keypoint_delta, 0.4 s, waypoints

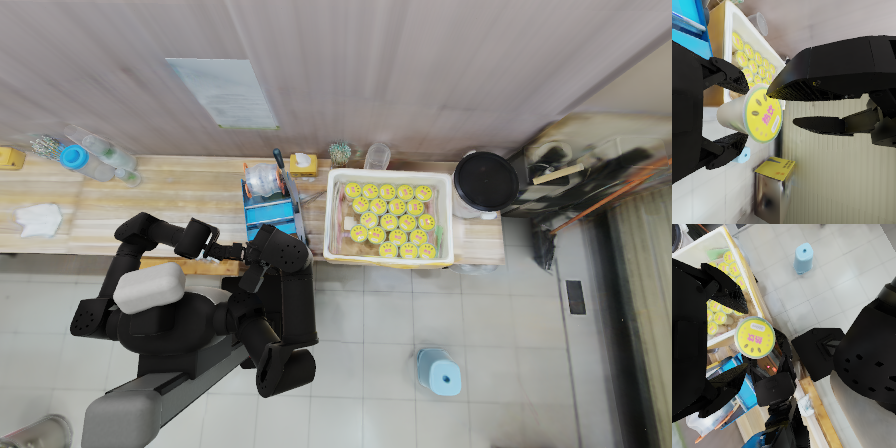R -182 906 100, 0 100 0, -89 0 45, 92. L -172 985 95, 95 31 -6, -6 1 -100, 68. Camera 1456, -1 98 22, 100 1 0

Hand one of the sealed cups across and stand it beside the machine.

R501501500504499496496500501 L366501558509500543490501512
